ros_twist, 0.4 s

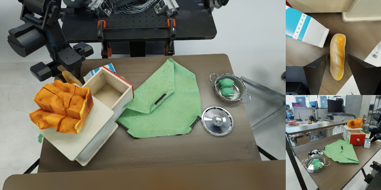R 441 -201 22, 33 10 -94, 71 -68 18, 44. Camera 776 36 563, -45 0 -89, 0 100 0

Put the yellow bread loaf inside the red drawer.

twist: {linear: {x: 0.001, y: 0.001, z: -0.002}, angular: {x: 0.01, y: -0.01, z: -0.02}}
gripper: {position: 0.016}
